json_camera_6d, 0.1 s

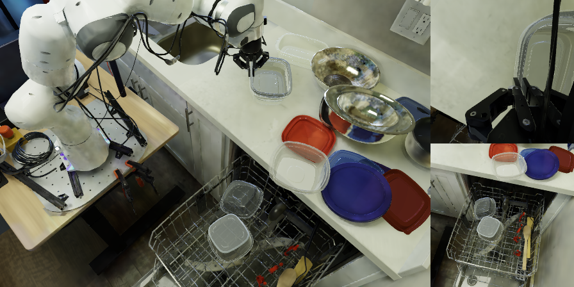R 137 -270 1076, 13 56 82, 99 -2 -14, 10. Camera 812, 0 -57 -82
{"arm": {"position": [0.137, -0.270, 1.076], "rotation": [0.058, -0.825, 0.562, 0.990, -0.024, -0.137], "gripper": 0.010}}

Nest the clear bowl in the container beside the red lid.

{"arm": {"position": [0.153, -0.274, 1.083], "rotation": [0.013, -0.824, 0.566, 0.991, -0.064, -0.116], "gripper": 0.035}}
